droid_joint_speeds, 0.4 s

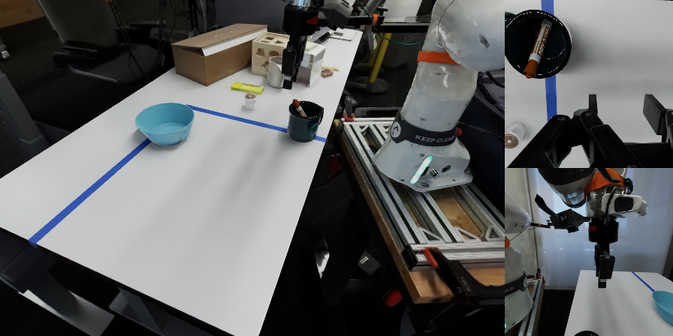R joints -19 -34 -12 -169 -6 138 -2, 283 -145 219, 4 2 -100, 38 92 4, 50. Camera 414 509 521, -5 -74 -67, -100 5 2

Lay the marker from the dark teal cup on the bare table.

[-0.19, 0.12, -0.13, -0.03, -0.15, 0.11, -0.13, 0.43]
